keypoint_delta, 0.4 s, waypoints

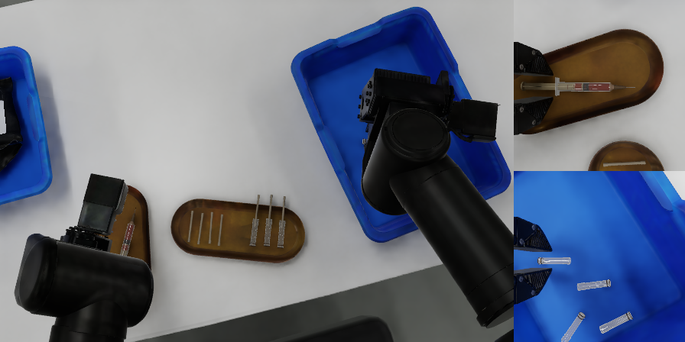R 184 984 243, 0 100 3, -13 3 -99, 20. L -215 1003 29, 0 100 1, 98 0 -21, 26. Camera 1021, 0 98 19, 100 0 0

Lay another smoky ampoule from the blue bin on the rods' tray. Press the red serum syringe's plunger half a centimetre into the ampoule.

R498502500501500504500500495 L500500500504500499496500501
